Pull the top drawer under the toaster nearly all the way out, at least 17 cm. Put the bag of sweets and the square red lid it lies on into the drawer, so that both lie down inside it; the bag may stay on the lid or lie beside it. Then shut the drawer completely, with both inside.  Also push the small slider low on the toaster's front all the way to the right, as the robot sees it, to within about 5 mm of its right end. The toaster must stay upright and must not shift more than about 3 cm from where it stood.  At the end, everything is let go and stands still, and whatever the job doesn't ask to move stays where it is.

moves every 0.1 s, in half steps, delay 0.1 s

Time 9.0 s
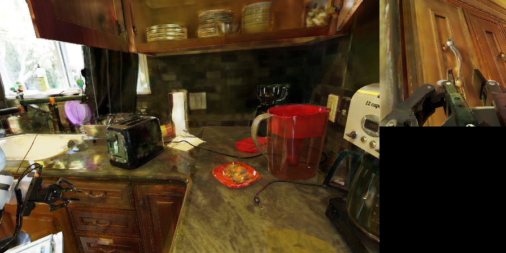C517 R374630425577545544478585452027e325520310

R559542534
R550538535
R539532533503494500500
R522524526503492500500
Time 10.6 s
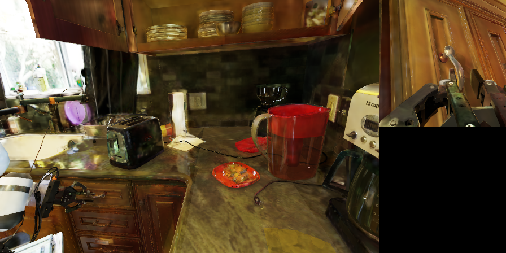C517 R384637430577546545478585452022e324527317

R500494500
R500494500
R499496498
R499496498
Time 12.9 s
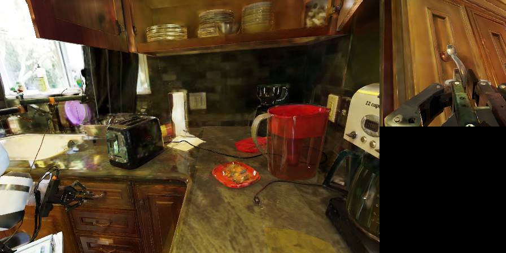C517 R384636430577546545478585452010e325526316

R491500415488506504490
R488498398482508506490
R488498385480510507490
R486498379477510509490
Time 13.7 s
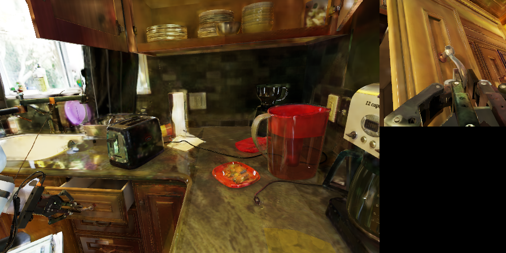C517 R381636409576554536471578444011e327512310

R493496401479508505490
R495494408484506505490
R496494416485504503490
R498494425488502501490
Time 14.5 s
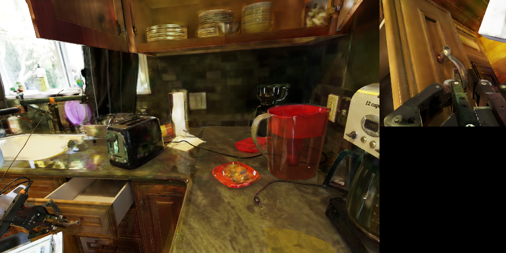C517 R378637391575560527466571438011e331501306

R502494452
R503494453
R503494453
R502494452
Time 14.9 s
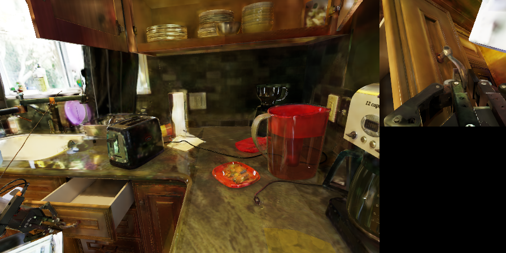C517 R377637388575561527466570437011e331499304

R502494452
R503494456
R503494460
R504494465
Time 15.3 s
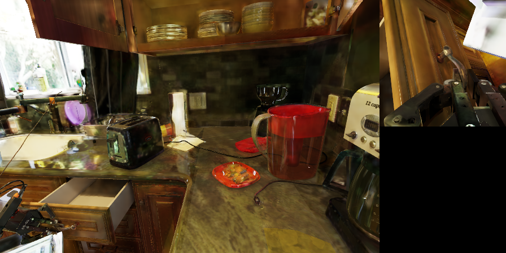C517 R377637386575561527466570437011e332499303

R505494466
R506494471
R506494478
R508494487
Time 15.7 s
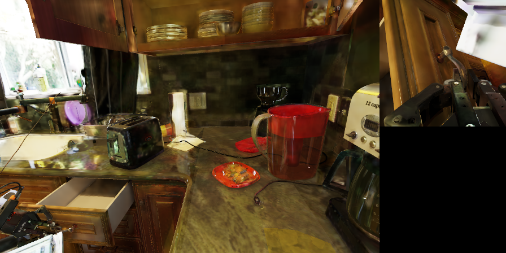C517 R376637383575561526466570437011e332498301

R509494496
R511494502
R511494505
R511494505
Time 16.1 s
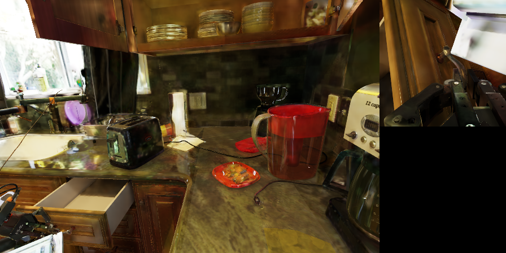C517 R376637381575561526465569437011e332498300

R511494505
R511494505
R512494506
R512494506
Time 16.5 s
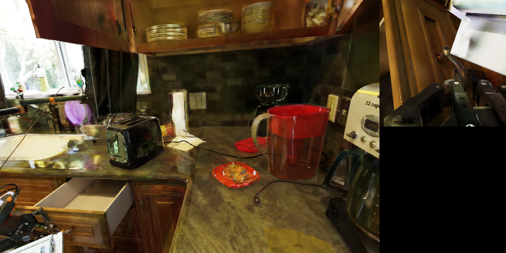C517 R376637381575561526465569437011e332498299

R512494506
R512494506
R512494506
R512494506
R512494506
R512494506
R512494506499500498514
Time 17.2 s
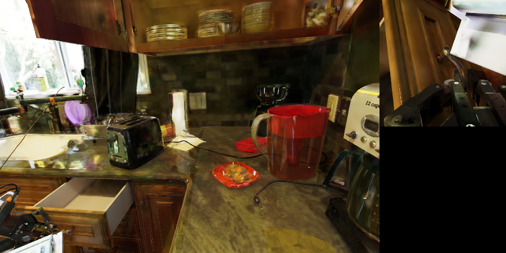C517 R376637381575561526465569437011e333498300

R512494506499502498507
R512494506499502498507
R497502512
R494504512
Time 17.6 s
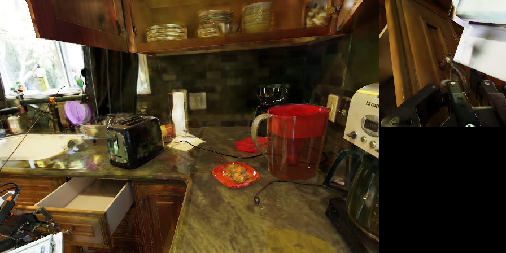C517 R378635380576560524465570438018e333497300

R495504514
R495504514
R494504512
R494504512
R494504512
R476488505
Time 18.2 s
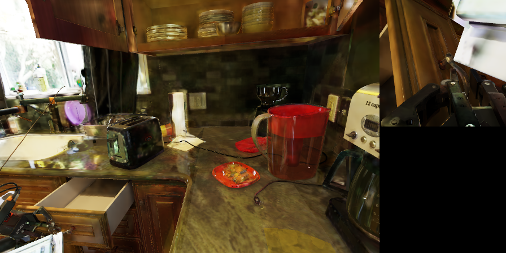C517 R378635380576560524465570437018e333497300

R457472499
R438456493
R423442486
R454416474499506498500
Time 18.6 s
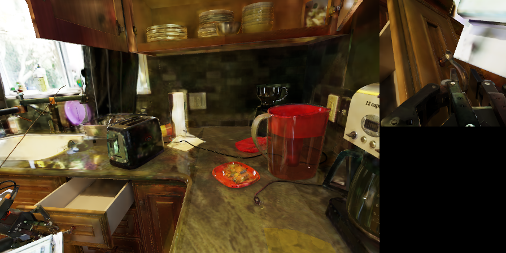C517 R375633380576561524465569436018e335494299

R490400463494514495500
R540392463492522496500
R575390468490524500500
R600396477491524504506
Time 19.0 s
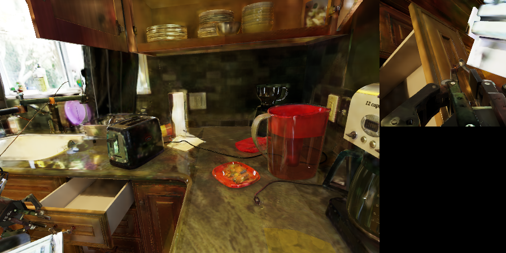C517 R376619378580558519464570438018e342485296

R611402483491524509506
R618412489494522512507
R620420492495522514500
R606438492495518514500
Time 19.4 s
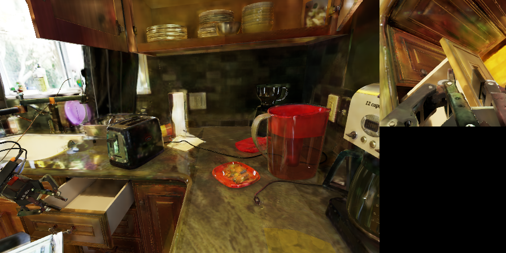C517 R394603379581558510458569441026e353473297

R592452495495514514500
R580460498498510514500
R556474502500506510500
R554476510503506510500
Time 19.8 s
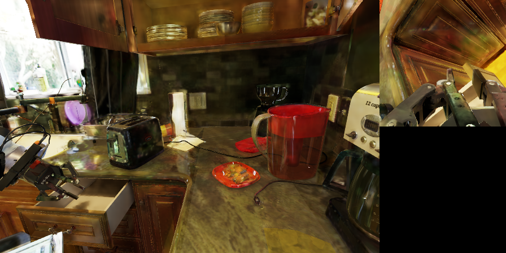C517 R410594379579562502451565443027e364465297

R561476515505504511500
R574468523507504513500
R562472521507504510500
R566470523507502510505
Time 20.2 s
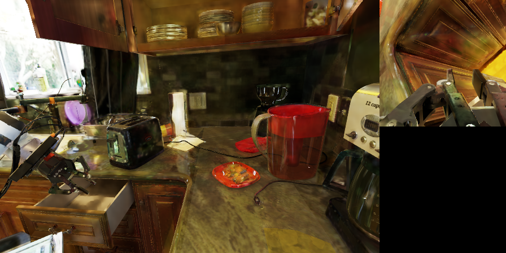C517 R419591381576565500446563444027e367464296

R570468526507502510505e506498491
R583464526508502511500e506496495
R568472522507502510500
R570476521507502510500
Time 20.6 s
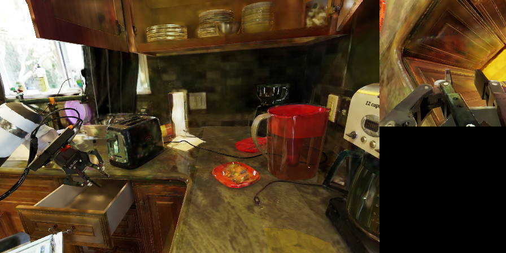C517 R429587383573569499442561446032e369463296

R576476524508502511500
R589472527508504514500
R576476524508504511500
R579478524507504513500
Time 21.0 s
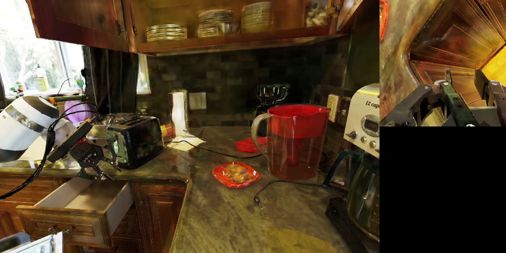C517 R440584386569572499438558447032e371462298

R582478527508504514500
R590478531507504517500
R573482529506504515500
R575488532506504518500e564478540
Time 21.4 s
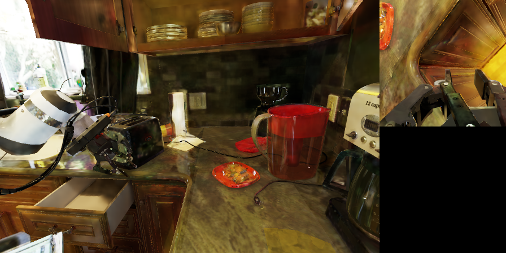C517 R452581388565576499435556449032e374460302

R579490534507502520500e577476541
R590490536506502523500
R574494530507502520500
R578498530505504521500
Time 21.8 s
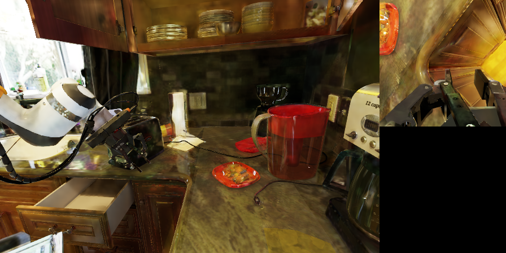C517 R463579390560580499430552450032e382458307

R582498532506502523500
R593498533508502524500
R580498531507502520500
R583504529506504523500
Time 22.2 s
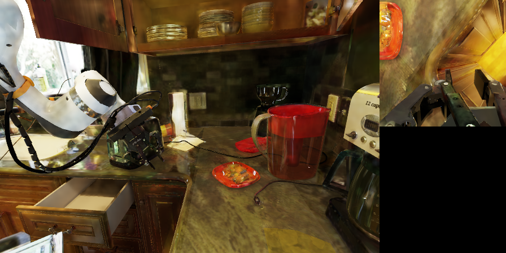C517 R474579392553585499426546451032e392456311

R584508531506504525500
R594508531508504529500
R579506527508504524500
R584510523507504527500
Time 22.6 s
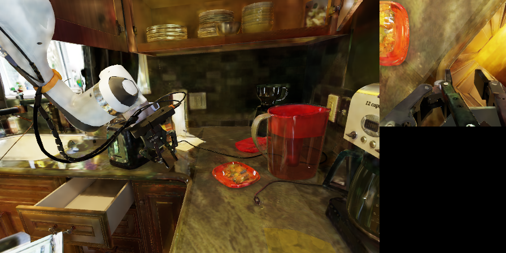C517 R485580394544590499422538451032e404455314

R586514524506504528500
R597514521505504531500
R582512517503504525500
R585518515503504528500
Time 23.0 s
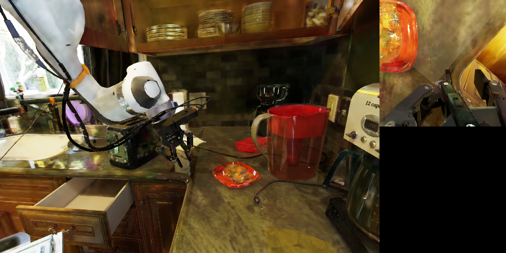C517 R496581396533594501418530451032e416456317

R587522514501504532500
R591522513502504533500
R581518513501504529500
R573520512502504526500
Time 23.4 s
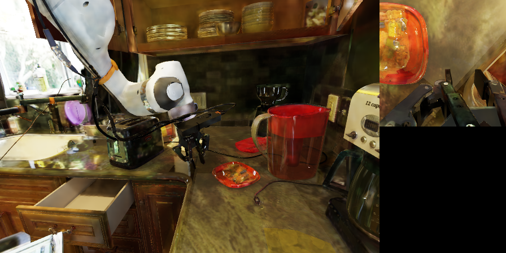C517 R507585396521598500415519451032e427460320

R563520511503504525500
R554516510502504523500
R549512509502504520500
R542508507503504518500
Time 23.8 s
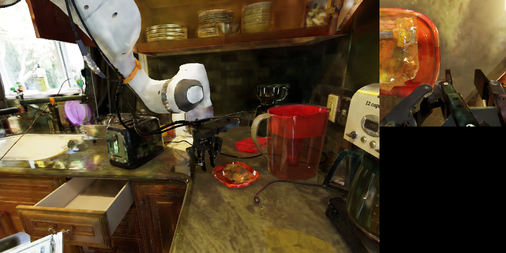C517 R515588397512599499413510451032e438464322

R536506506505504516500
R531504505503504515500
R530502503502504513500
R527500503502504513500
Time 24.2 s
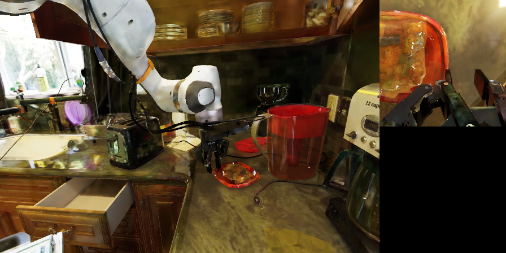C517 R519590397506600499413505451032e443467323

R527500503502504513500
R524498502504506512500
R518498501504506509500
R514496502505506506500
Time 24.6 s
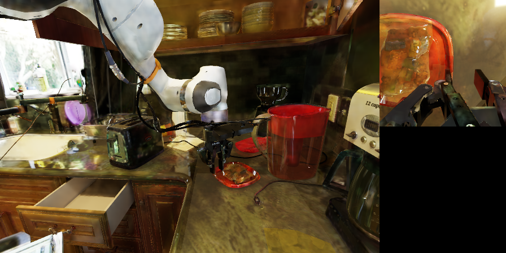C517 R522591397503600498413502451032e446469324

R508494501505504506500
R507492500505504506500
R507492500505504506500
R509492499504504505500
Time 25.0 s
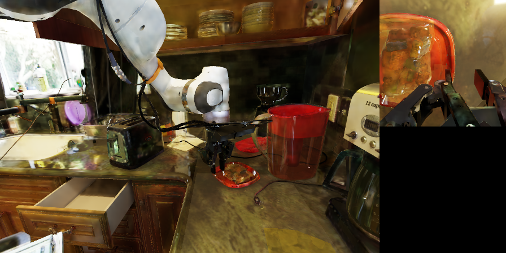C517 R522591398501600499413501451032e447469324

R506496498
hold
hold
hold
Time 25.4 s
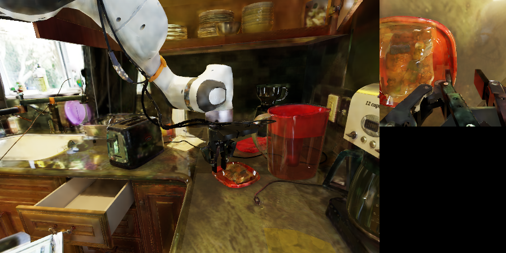C517 R524590398500600500412500452032e448470323

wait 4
R500522510499502498500
R501548519499506498500
R501562519
R507570517
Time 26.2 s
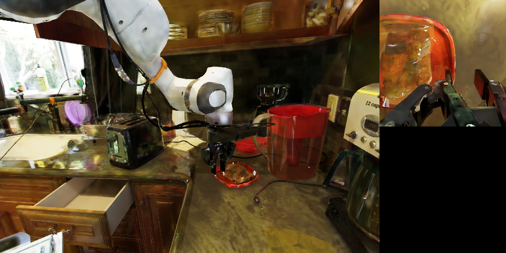C517 R522593398498600500412498453032e449471324

R514562512501504494500
R516550508500502493500
R516530508500502493500
R516514508499502491500
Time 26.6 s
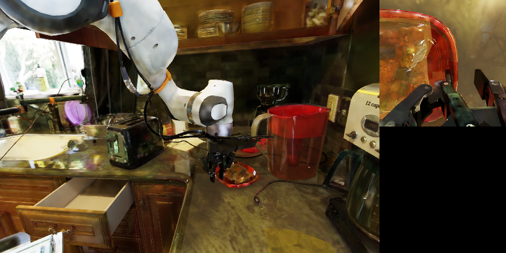C517 R522602399496600500412496453032e453474326

R514504509500504490500
R513504508500504490500
R512506506499502491500
R511506505499502491500
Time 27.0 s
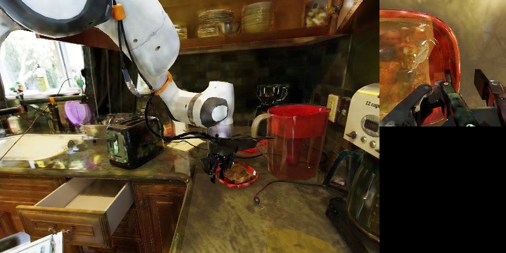C517 R522602399496600500411497454032e454475326

R508506504500502493500
R505504504
hold
hold
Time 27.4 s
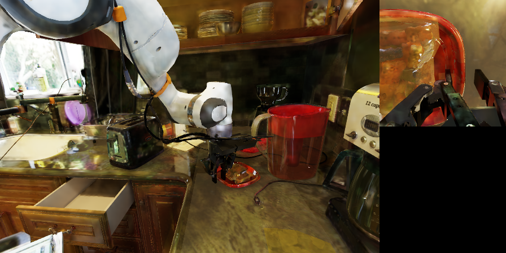C517 R524603400500600500411500454032e454475327

R498502497
R498502497500500500489
R498502497500500500489
R495502496498500501491
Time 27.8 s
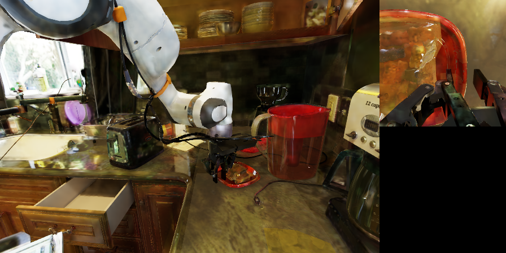C517 R524602400501600500411501455025e454475327

R494504495
R494504495
R494504495
R494504495
R494504495
R494502495
R494502495
R494502495498500501480
R494502495498500501480
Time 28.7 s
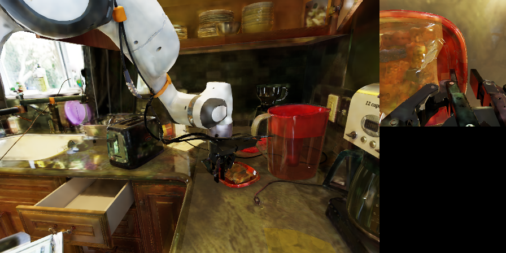C517 R524602400501600500411501455020e454475327

R495504496498500501482
R496504498501500502489
R496504498501500502490
R496504498501500502490
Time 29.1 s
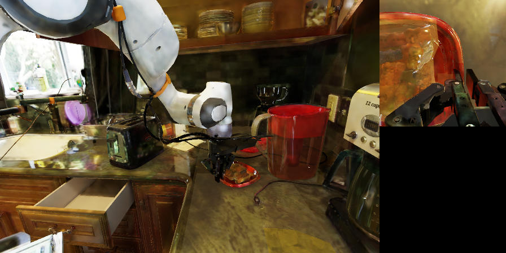C517 R524602400500600500411500455010e453475327

R496504498
R496504498
R496504498
R496504498
R496494498
R496486498
R496470498
R496454498
R497434500
R500416503
R503422508
R503432510
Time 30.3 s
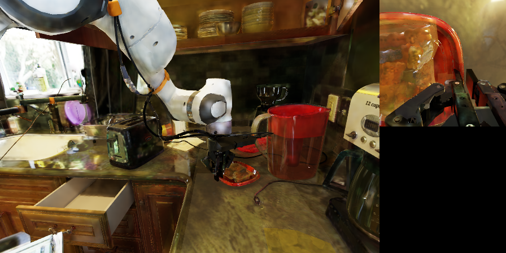C517 R523599398500600497411498455010e452474326

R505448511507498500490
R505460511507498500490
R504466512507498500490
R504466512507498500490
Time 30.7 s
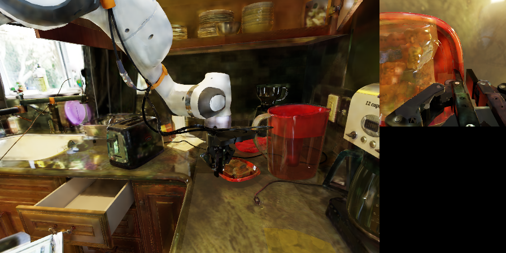C517 R523596399500600497411499455010e450472326

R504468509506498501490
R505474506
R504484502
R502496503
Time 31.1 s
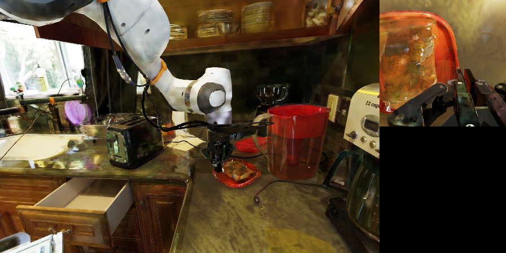C517 R523592400500600500411500455002e449471325

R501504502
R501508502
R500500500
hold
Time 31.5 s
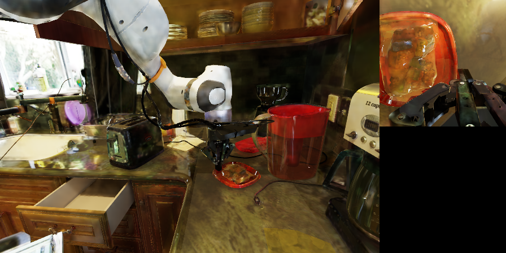C517 R523591399500600500411500454000e448470324

hold
hold
R506508498500494500518
R510518497502490499518
R512528496502488499525
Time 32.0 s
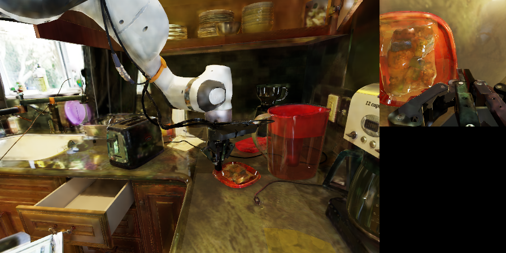C517 R523591399500600500412500453007e448470324

R512536499502490499516
R511536502502492499508
R512534506502494496500
R514532509502496496500
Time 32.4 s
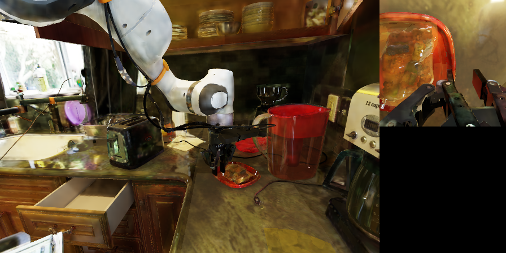C517 R523594398498600499414498449028e450471324

R516530508503498493500
R517530507503498493500
R517530507501498492500
R518526504501498492500
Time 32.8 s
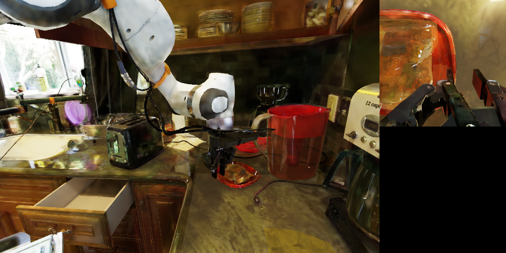C517 R523597398497600500414497449028e451472324

R518520504501498492500
R518516504501498492500
R518512504501500492500
R517512503500500493500
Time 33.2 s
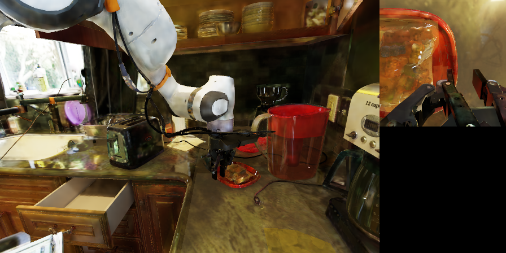C517 R523598398497600500414497448028e452473325

R517512503500500493500
R514512502500500493500
R510510503
R504506502
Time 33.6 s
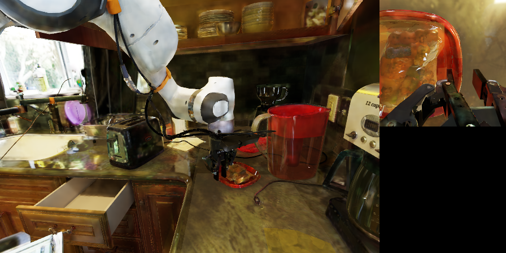C517 R525599398500600500415500447028e453474325

hold
hold
R498496501
R498496501
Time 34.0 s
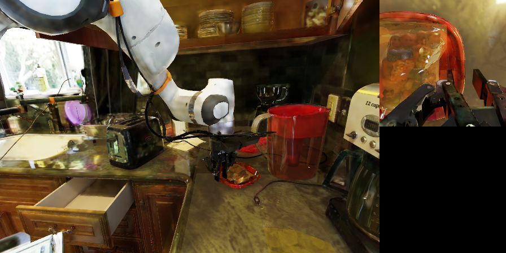C517 R525600399500600500415500448028e453474325

R497496500
R499496498
R500496497
R500496497
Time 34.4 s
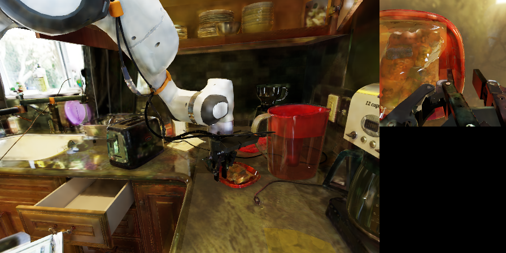C517 R525600399501600500414501448028e453474325

R500496497
R499496498
R499496498
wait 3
R496500498
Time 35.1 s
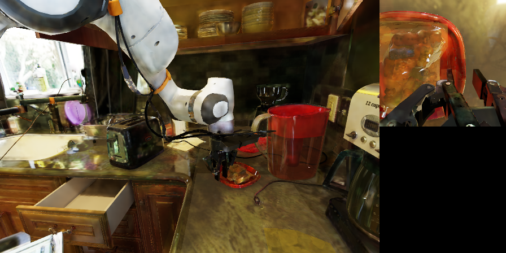C517 R525599399501600500414501448028e453474325

R496500498
R496508498
R496514498
R496522498
R497526500
R500524500
R502520503
R504518505
